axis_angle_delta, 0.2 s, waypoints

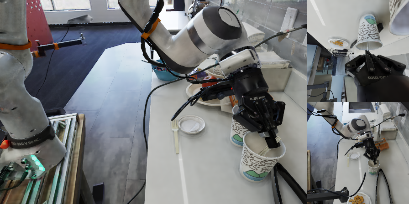R 603 -308 134, 5 -77 -63, 100 7 -1, 3. Camera 292 -540 446, 17 82 -55, 97 -23 -4

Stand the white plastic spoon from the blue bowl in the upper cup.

position: 0.5 -0.4 -0.3; rotation: -0.05 -0.73 0.68 0.6; gripper: 0.0
